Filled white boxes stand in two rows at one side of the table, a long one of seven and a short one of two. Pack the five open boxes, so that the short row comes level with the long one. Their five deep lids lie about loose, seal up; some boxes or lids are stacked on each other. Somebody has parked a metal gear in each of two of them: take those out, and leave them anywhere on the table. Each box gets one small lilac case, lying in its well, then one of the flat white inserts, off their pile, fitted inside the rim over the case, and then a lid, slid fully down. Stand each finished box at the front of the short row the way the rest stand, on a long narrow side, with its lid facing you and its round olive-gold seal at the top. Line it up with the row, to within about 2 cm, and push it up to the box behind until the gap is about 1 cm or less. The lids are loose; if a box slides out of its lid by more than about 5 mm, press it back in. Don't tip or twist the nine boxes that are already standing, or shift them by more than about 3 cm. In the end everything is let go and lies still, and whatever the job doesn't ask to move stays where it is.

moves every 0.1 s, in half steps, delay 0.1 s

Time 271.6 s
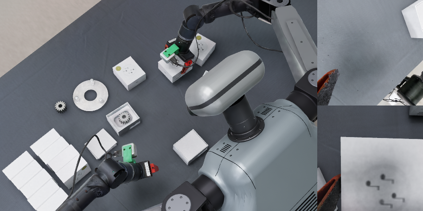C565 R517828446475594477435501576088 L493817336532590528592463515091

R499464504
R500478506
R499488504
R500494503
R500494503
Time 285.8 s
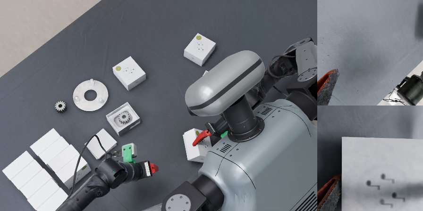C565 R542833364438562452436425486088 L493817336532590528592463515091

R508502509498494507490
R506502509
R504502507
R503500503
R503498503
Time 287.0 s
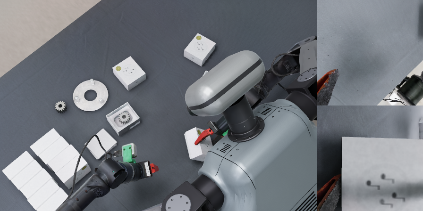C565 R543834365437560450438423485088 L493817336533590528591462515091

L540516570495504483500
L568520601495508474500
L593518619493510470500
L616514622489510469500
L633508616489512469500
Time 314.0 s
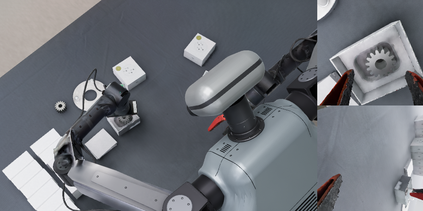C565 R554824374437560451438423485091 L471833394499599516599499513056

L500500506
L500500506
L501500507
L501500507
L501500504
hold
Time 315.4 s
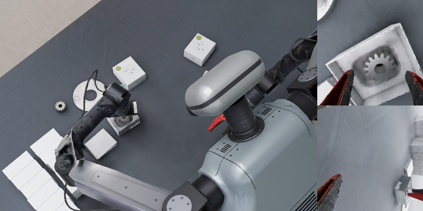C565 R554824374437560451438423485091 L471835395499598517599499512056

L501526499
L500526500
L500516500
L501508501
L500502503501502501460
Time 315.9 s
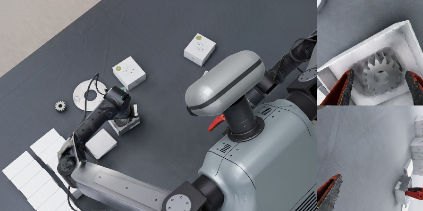C565 R554824374437560451438423485091 L471840395499599517599499512056

L500500500501502501460
L501500499500500500460
L499500499500500500460
L499500499500500500460
L499500499500500500460
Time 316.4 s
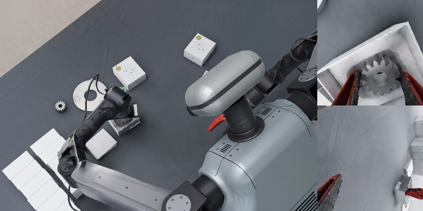C565 R554824374437560451438423485091 L471840395499598518599499512042

L500488500
L500476500
L501468499
L496460501
L494472500
L496474499
L497470497
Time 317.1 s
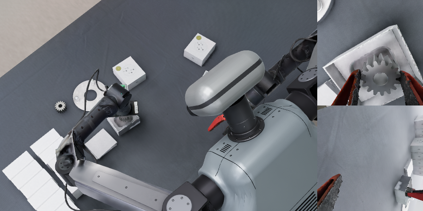C565 R554824374437560451438423485091 L472835395499598518599499511042

L496462501
L494460503
L497472500
L496486499
L497494497
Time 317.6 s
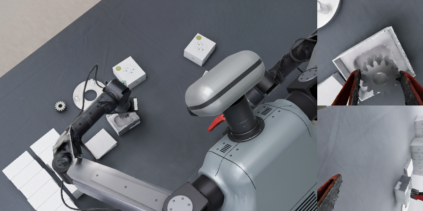C565 R554824374437560451438423485091 L472829396499598518599499511042

L497494497
L499494499
L499494499
L497494500
L497496500
hold
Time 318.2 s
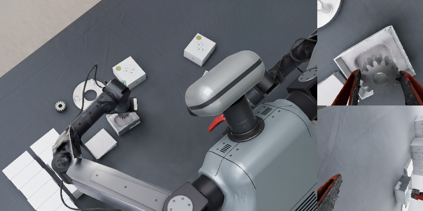C565 R554824374437560451438423485091 L471828395499598518599499511042

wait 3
L534500523
L600502562
L631500579
L601500555501510499490
L541502519
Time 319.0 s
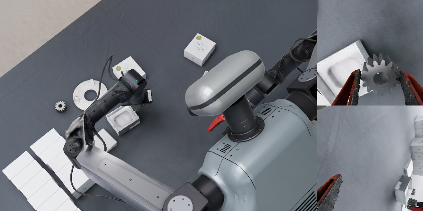C565 R554824374437560451438423485091 L490827405500598518600498509042

L492506500
L490506498
L497504500
L499504501
hold
hold
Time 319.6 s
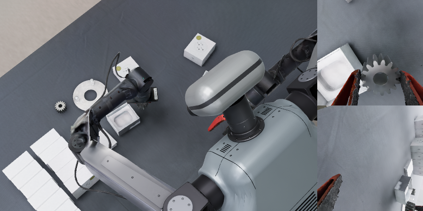C565 R554824374437560451438423485091 L489828405499599517599499511042

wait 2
L513520507
L538558519
L552570519
L547540510
L520504509
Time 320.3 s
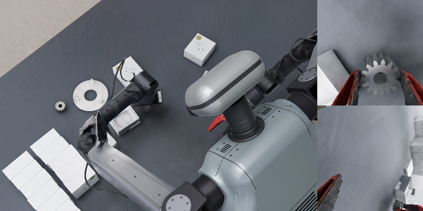C565 R554824374437560451438423485091 L495839407499599516599499511042

L500490508
L496494504
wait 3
L501506501
L500514500
L501520499
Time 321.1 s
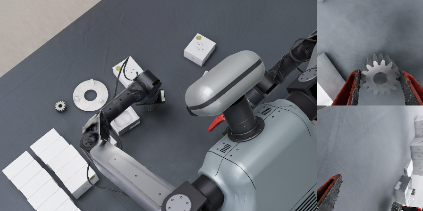C565 R554824374437560451438423485091 L494838409498598517599500511042

L504522499
L504522499
L504522499
L503514500501500499517
L504508499501500499516
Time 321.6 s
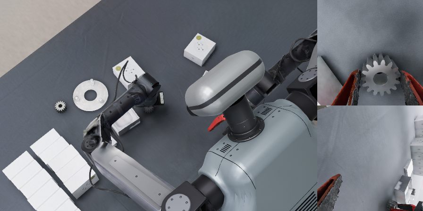C565 R554824374437560451438423485091 L494843408499598517599499512043

L504502499500500500514
L504502499
L504504499
L503504497
L504502496
L504490499
L501478499
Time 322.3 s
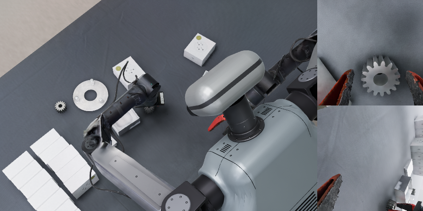C565 R554824374437560451438423485091 L494842408498598518599500512057

L500468500
L500466500
L500470497
L501472496
L499474496
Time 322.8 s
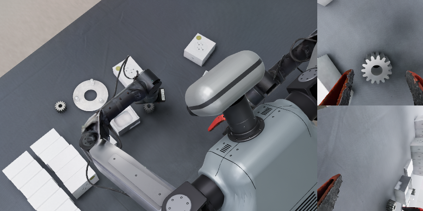C565 R554824374437560451438423485091 L495835409498598518599500511057

L497484497
L499496496
L500502494
L500502494
L499500496
L499500496
hold
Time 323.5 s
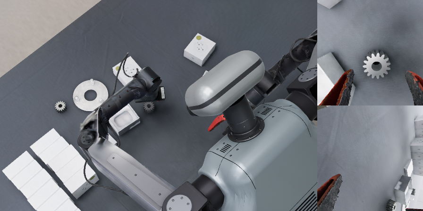C565 R554824374437560451438423485091 L495833409498598518599500511057

hold
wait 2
R497490508
R494462528502502493500
R494432545506506489500
R495412555510508487500
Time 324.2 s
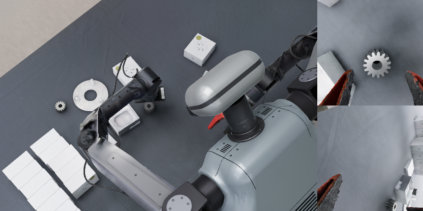C565 R554818377440563451433427487091 L495833409498598518599500511057

R501416550513506490500
R500440540513504496500
R498468524508502500500
R497490511
R499498504
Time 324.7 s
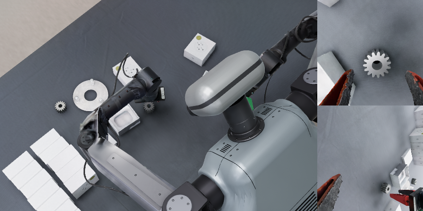C565 R554806383442569456429431485091 L495833409498598518599500511057

hold
hold
R501506510500502497500
R498526535503508489500
R498550572507516479500
R497572609509522469500
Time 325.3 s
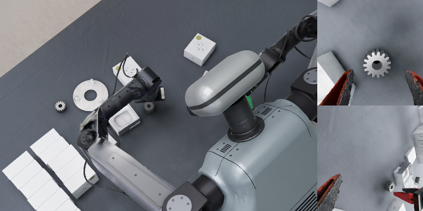C565 R555811389446574460423437488091 L495833409498598518599500511057

R504580633508528462500
R514580652508532459500
R525572660503536458500
R535560659499538456500
R543546650496538459500
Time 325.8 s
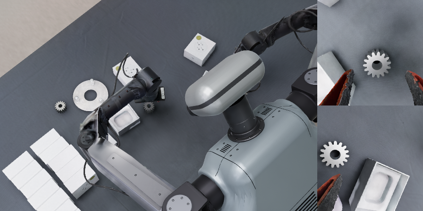C565 R561830424468591474405470511091 L495833409498598518599500511057

R545528635492538466500
R544514619489536472500
R540504601489532477500
R532498578489528483500
R522494557490522490500
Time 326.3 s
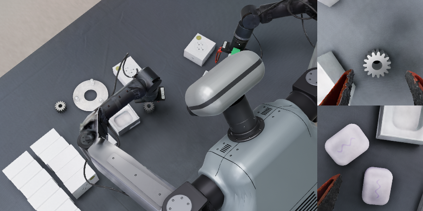C565 R573834450484594471409497540091 L495833409498598518599500511057

R512494536494512494500
R504498516
R499500504
hold
hold
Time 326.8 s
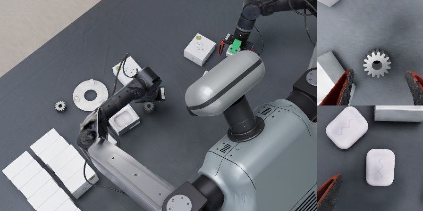C565 R574833455485594470411500545091 L495833409498598518599500511057

hold
L500500500500540506535
L500500500498580513535
L500500500498592516522
L501500501498592516500
L501500501498592516500
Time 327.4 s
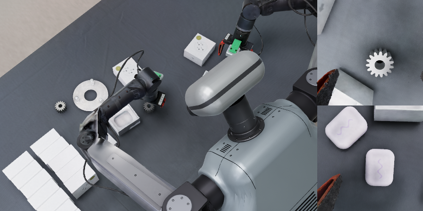C565 R574833455485594470411500545091 L495833408499598518586510449091

L500500500498592516500
L500500500500550508500
L500500500500510503500
hold
hold
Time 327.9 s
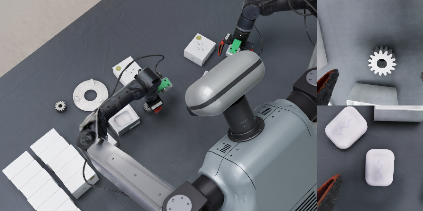C565 R574833455484594470411500545091 L495832408499599517558515420091

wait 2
L490502493499502496500
L461502474495504486500
L421496454495502474500
L385484442500496469500
L372472443506492469500
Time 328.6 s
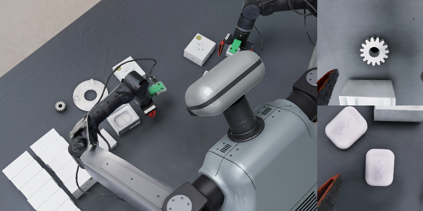C565 R574833455484594470411500545091 L486831401516598515555503417091

L387468450509488472500
L420474469509488483500
L459486487504492493500
L490496498
L501498504
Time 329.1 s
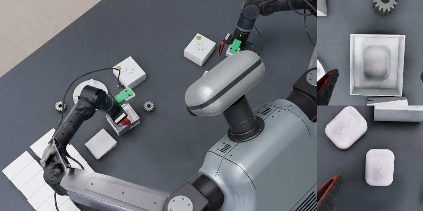C565 R574833455484594470411500545091 L471827394528594520560499420091

L500498506
L500498506
L500498506
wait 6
L500508500
L500518500
L501524499
L503528497
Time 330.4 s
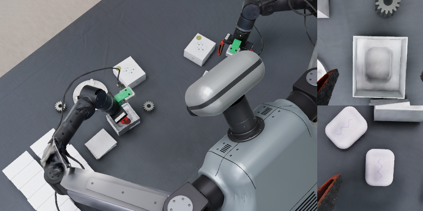C565 R574833455484594470411500545091 L471829395529594520560499420091

L500526497
L499524499
L499524499
L500524500
L500524500
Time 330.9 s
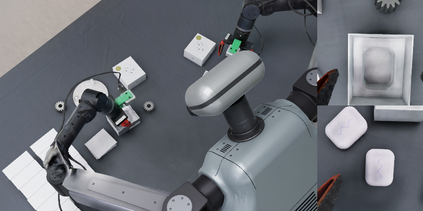C565 R574833455484594470411500545091 L471834395529594520560499420091

L501522499
L500522497
L499514499
L500514500
L500514500
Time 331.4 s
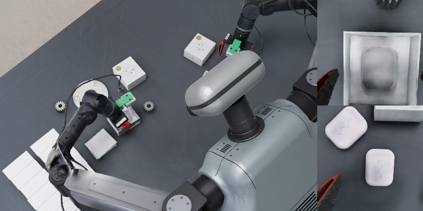C565 R574833455484594470411500545091 L470837395529594520560499420091

L501518499
L500518497
L500514497
L500510497
L500508500
